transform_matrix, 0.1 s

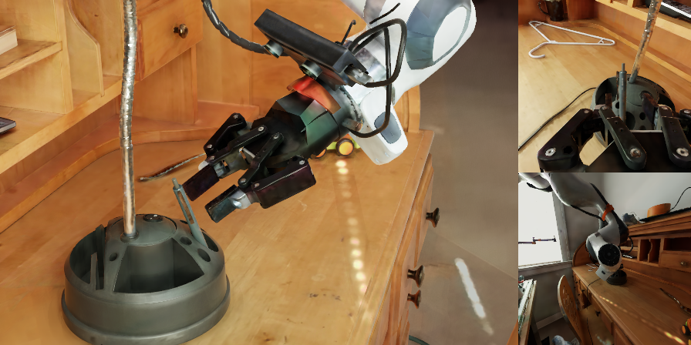R 563 -172 119, 62 65 -45, 74 -67 6, 40. Camera 342 473 463, 23 -88 -42, -97 -25 0
matrix: 0.260 0.742 0.618 0.563 0.369 -0.668 0.646 -0.172 0.892 0.060 -0.447 0.119; gripper: 0.040

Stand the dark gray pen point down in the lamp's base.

matrix: 0.260 0.742 0.618 0.561 0.369 -0.668 0.646 -0.174 0.892 0.060 -0.447 0.122; gripper: 0.046
